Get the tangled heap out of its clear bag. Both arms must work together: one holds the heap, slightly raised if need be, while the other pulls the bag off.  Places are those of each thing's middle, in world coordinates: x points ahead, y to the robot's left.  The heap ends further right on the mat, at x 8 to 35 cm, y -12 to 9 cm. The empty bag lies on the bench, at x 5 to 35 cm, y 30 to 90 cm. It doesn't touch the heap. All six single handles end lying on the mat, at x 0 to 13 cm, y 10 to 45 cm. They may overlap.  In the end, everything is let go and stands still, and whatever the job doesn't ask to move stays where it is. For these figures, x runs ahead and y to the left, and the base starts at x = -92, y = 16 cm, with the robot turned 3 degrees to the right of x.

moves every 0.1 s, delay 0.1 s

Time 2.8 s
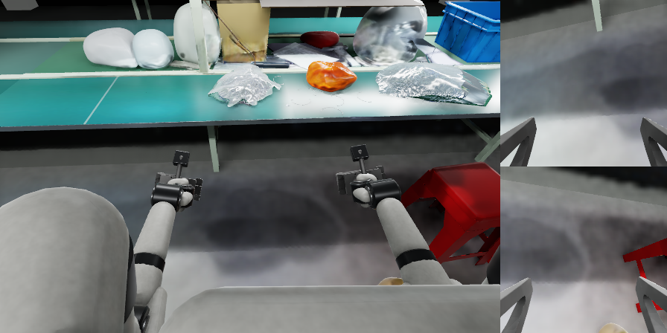C546 R586651385517562576597475499090e572602266 L443656384489567574598520496089e451603267

R499478500e500478500 L499478500e500478500
R499478500e500478500 L499478500e500478500
R499478500e499478500 L499478499e500478499
R499478500e499477500 L499477500e500477500
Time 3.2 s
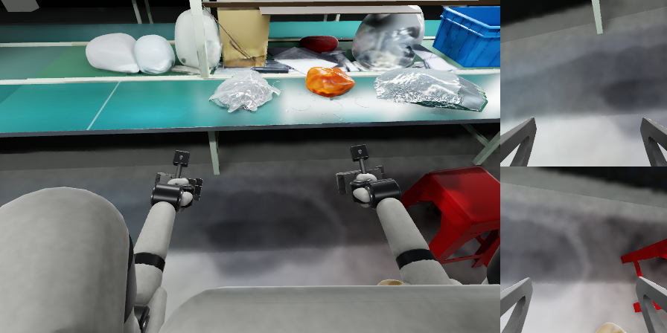C545 R589647387515562577597475501090e577598268 L445652383488567573598520498089e456599266

R499477501e500477500 L498478499e499477500
R499477501e500477500 L499478499e500477499
R499478500e500478500 L499478500e500478500
R499478500e500478500 L499478499e500478500
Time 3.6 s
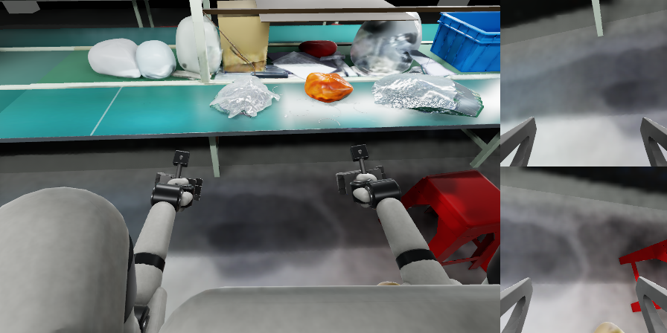C546 R586647390516562577597475500090e574598272 L443652388489567573598520497089e453598271

R499478500e500478500 L498478499e500478500
R499478500e499477500 L499478499e500477500
R499483500e499482500 L499483500e500482500
R499490501e500489500 L499490499e500489500
